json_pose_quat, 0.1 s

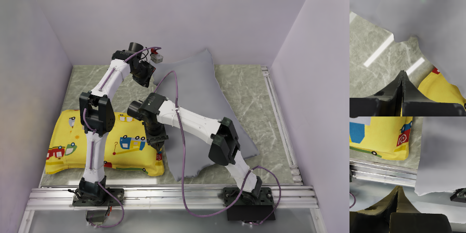R 163 63 155, 0 1 -100, 21 -98 -1, 0. L 496 124 138, 34 -40 -85, -70 -71 5, 0. Camera -175 6 965, 51 -1 -86, -1 -100 1
{"right": {"position": [0.163, 0.063, 0.155], "rotation": [0.005, -0.994, -0.105, -0.002], "gripper": 0.000}, "left": {"position": [0.496, 0.124, 0.138], "rotation": [0.125, 0.892, -0.360, 0.243], "gripper": 0.000}}

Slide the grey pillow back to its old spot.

{"right": {"position": [0.166, 0.066, 0.150], "rotation": [0.000, -0.995, -0.103, -0.010]}}
